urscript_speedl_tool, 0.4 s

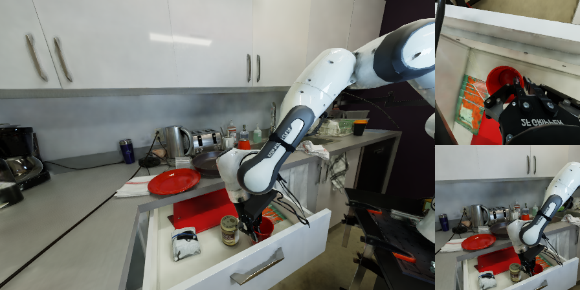R 114 469 410, 29 95 -14, -78 15 -61, 18. Camera 351, -2 25 97, 100 7 0

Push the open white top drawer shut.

speedl(in_tool([0.011, -0.004, -0.033, 0.00, 0.00, 0.00]), a=5)
rq_move(125)
